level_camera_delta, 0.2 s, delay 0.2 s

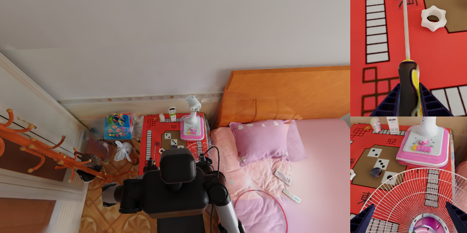R 166 1283 360, -22 57 79, 97 3 24, 103. L -224 1461 348, 4 73 68, 100 1 -6, 29. Camera 1511, -2 86 51, 100 2 0

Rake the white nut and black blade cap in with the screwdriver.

L491529499504498499471
